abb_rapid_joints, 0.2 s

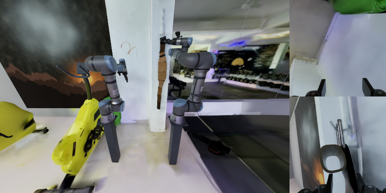R joints -88 -88 -75 -4 143 18, 482 -283 1500, 55 82 15, 83 -54 -11, 41. L joints -88 -76 -107 -62 89 -114, 494 263 1009, 42 0 -91, 82 43 38, 60. Camera -751 -82 1202, 94 5 -34, 5 -100 -2
T_ROB_R: MoveAbsJ [-87.7,-87.6,-74.6,-3.7,143.0,17.9], vmax, fine, tool0;
T_ROB_R: g_MoveTo 40.5;
T_ROB_L: MoveAbsJ [-88.4,-76.1,-107.1,-62.2,89.4,-114.2], vmax, fine, tool0;
T_ROB_L: g_MoveTo 60.4;

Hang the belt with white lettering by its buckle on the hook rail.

T_ROB_R: MoveAbsJ [-98.8,-85.5,-78.2,2.6,153.6,23.7], vmax, fine, tool0;
T_ROB_R: g_MoveTo 40.3;
T_ROB_L: g_MoveTo 59.9;
